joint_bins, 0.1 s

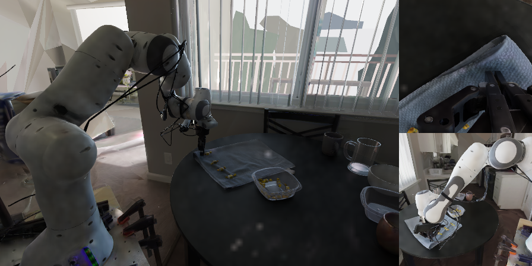R joints 18 46 9 -97 -8 143 75, 601 300 38, -1 1 -100, 68 73 0, 7. Camera 35 -514 601, 51 75 -41, 82 -57 -1

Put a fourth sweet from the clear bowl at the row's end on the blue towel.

128 128 128 128 128 128 128 0
